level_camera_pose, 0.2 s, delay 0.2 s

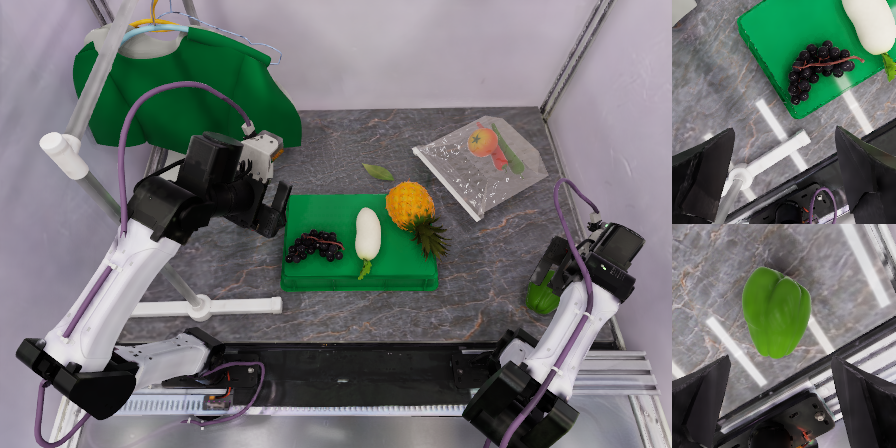R 430 823 315, 29 86 42, 83 -1 -56, 83. L -154 658 413, 37 73 57, 85 -2 -52, 84. Camera 942, -3 87 50, 100 3 0
R608706329529586542583499444083 L461665353537573557585498448084

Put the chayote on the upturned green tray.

R608711331525586544587499451084
